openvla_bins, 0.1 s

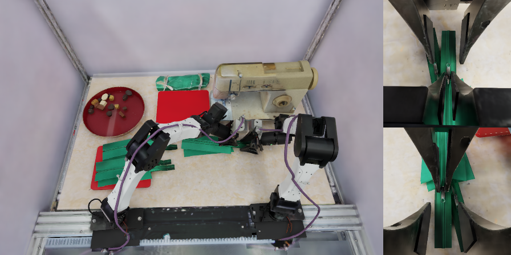R 226 77 1029, -91 10 39, 12 -85 51, 41. L 194 68 1021, 85 37 38, -13 84 -53, 8. Camera 954, -2 -51 -86

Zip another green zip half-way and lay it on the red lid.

128 128 128 128 128 128 107 129 128 128 127 129 129 0
